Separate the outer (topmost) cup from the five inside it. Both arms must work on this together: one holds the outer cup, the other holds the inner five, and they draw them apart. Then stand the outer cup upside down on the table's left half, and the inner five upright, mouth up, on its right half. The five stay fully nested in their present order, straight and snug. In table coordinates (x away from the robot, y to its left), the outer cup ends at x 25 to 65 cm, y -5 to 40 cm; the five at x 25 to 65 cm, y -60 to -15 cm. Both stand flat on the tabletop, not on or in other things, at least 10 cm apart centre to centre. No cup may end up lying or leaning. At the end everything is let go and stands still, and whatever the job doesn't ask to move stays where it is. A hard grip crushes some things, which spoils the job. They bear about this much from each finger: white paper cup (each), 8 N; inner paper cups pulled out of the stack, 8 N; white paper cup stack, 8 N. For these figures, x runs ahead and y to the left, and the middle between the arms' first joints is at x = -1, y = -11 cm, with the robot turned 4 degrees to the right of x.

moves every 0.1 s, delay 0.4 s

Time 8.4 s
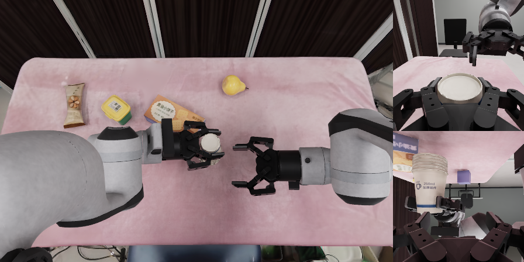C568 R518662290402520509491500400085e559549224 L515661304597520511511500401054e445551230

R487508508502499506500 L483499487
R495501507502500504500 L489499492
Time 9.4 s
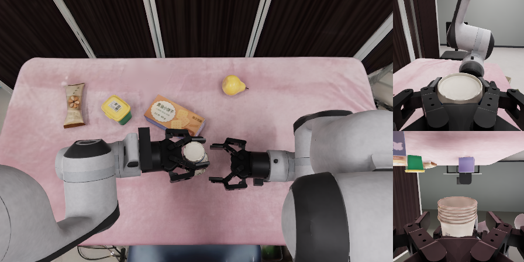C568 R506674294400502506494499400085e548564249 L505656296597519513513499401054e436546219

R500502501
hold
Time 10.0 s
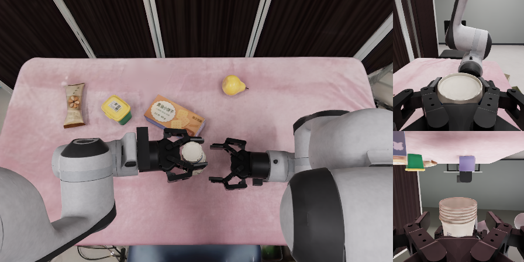C568 R506675294400500506494500400085e548565250 L504655296597521512512501401054e435545218

R496499500
R493499499
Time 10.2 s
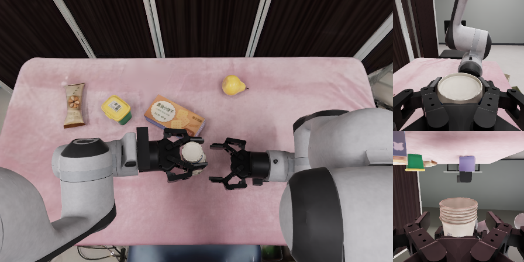C568 R506675295400500506494500400085e548565250 L504655296597521512512500401054e435545218

R486499499500501501500
R480499499
R474500499
R470501498
R470503497
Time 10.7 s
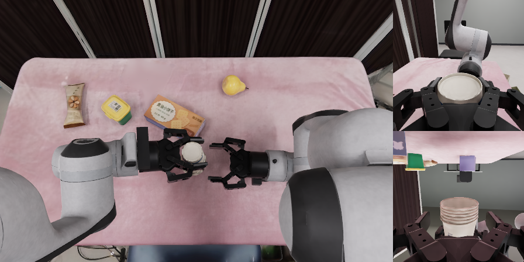C568 R505674295400499506493500400085e548565250 L504655296597521512512500401054e435545218

R471503497
R477503496499499497500
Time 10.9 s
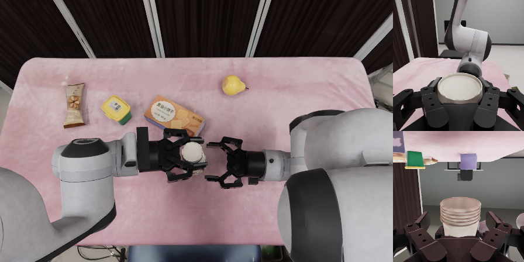C568 R502674296400497507493500400085e547565250 L504655296597521512512500401054e435545218

R482502497499500497500
R490502498499500497500
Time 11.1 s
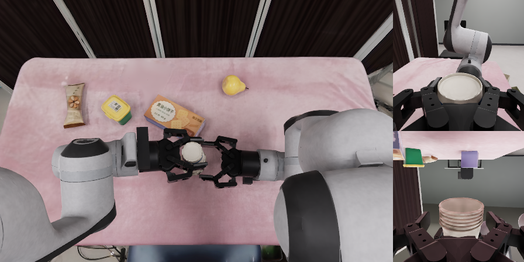C568 R498674296400496507493501400085e546566250 L504655296597521512512500401054e435545218

R494501498499500497500
R497501498499500497500
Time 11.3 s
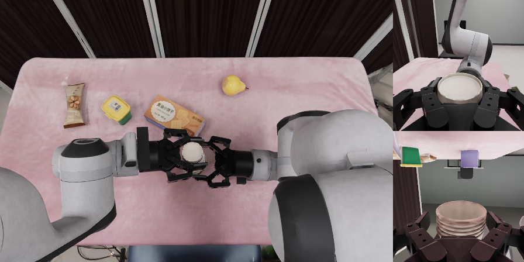C568 R493674296400496507493501400085e545566250 L504655296597521512512500401054e435545218

R498501498499500496500
R498501498499500496500
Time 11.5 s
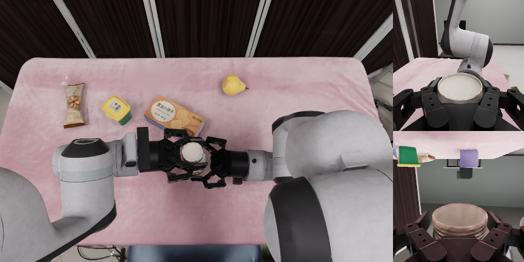C568 R492674296400496506494501400085e544566250 L504655296597521512512500401054e435545218

R498501498499500497500
R497499498
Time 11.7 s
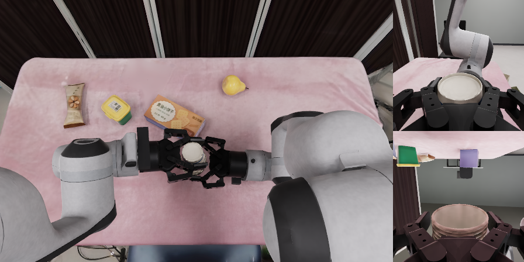C568 R491674295400496506494501400085e544566250 L504655296597521512512500401054e435545218

R498498498
R499498498
R501498499
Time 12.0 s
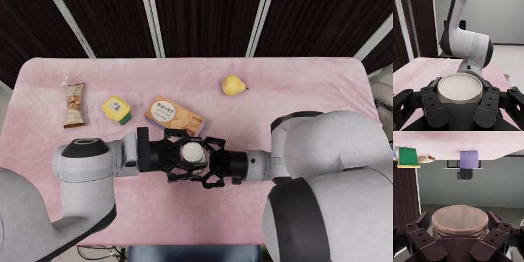C568 R491675296400497506494501400085e544566250 L504655296597521512512500401054e435545218

R502498500
R502499500
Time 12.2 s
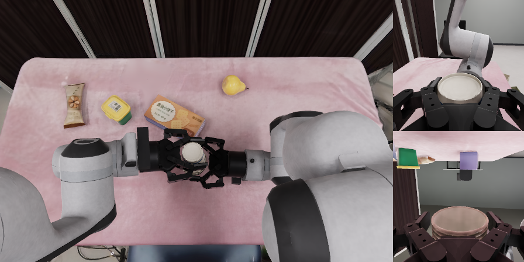C568 R491675295400498506494501400085e543565249 L504655296597521512512500401054e435545218

hold
hold
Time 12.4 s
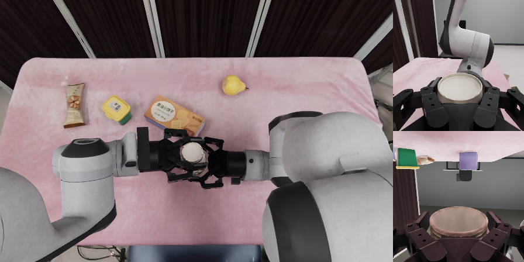C568 R490674295400498506494501400085e543565249 L504655296597521512512500401054e435545218

hold
hold
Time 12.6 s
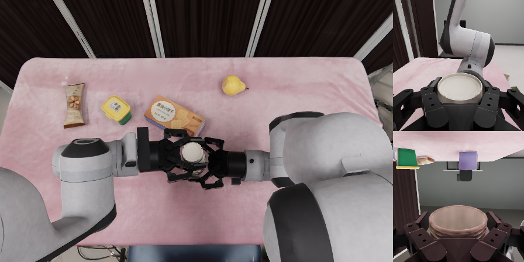C568 R491674295400499506494500400085e543564248 L504655296597521512512500401054e435545218

R500501500500500500487
R500501501500500500487
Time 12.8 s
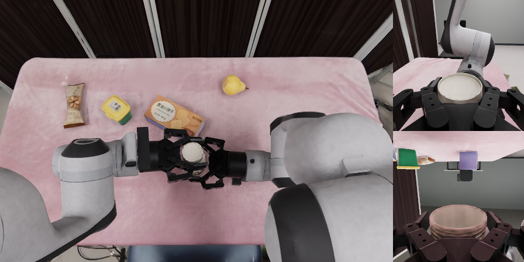C568 R491674295400499507493500400085e543564248 L504655296597521512512500401054e435545218

R500501501500500500491
hold
L500492501
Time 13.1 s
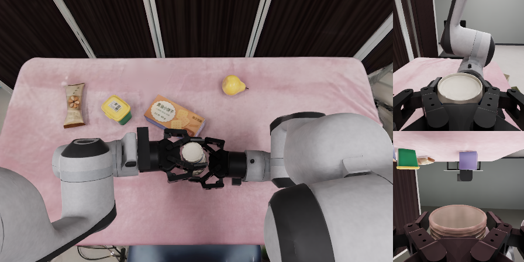C568 R491674295400499507493500400082e543564248 L504655296597521512512500401054e435545218

L500484501
L500467501
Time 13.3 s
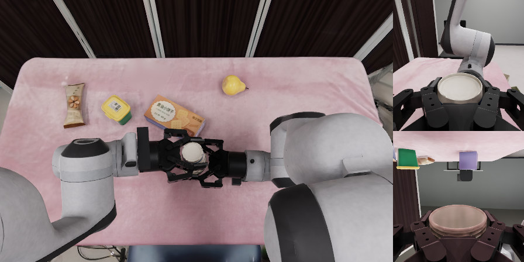C568 R491674295400499507493500400072e543564248 L504655296597521512512500401054e435545218

L500450500
L499437499
L498431498
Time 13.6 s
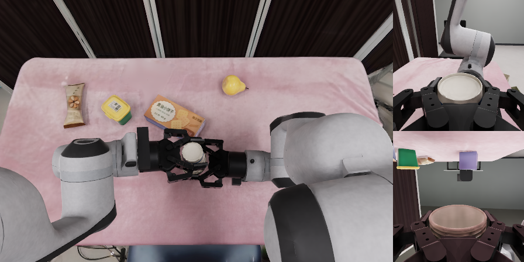C568 R491674295400499507493500400072e543564248 L504655296597521512512499401054e435545218

L496440497
L496452495
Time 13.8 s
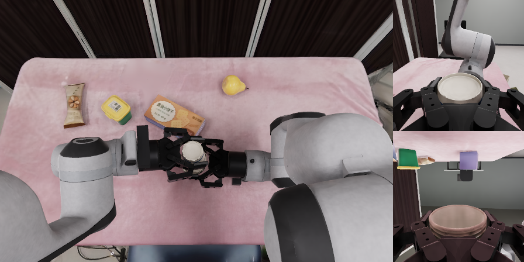C568 R491674295400499507493500400072e543564248 L505651297597521511512499401054e433545214

L496471494
L496486494
